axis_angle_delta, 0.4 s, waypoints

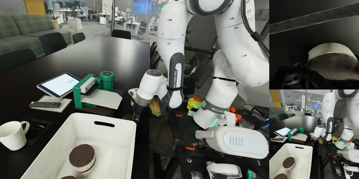R 404 -2 13, 17 0 -99, 0 100 0, 79. Camera 429 561 583, -1 -86 -52, -99 -6 13

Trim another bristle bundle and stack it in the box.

position: 0.2 -0.2 6.9; rotation: -0.39 -0.21 -0.89 0.1; gripper: 3.9
